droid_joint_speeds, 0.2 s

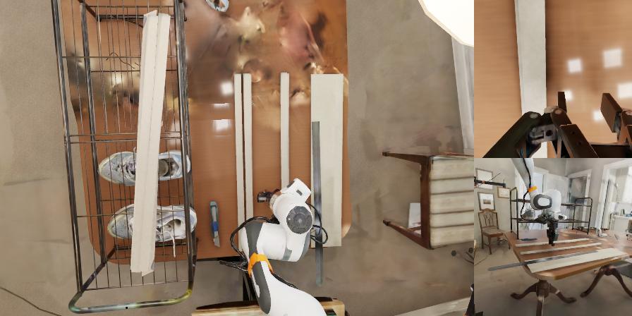R joints 16 33 -13 -122 15 154 -10, 565 11 26, 1 -1 -100, 0 100 -1, 42. Camera 792 244 1122, -9 -9 -99, 0 -100 9

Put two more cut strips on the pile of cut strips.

[-0.16, 0.00, 0.00, 0.01, 0.01, 0.00, -0.17, 0.52]
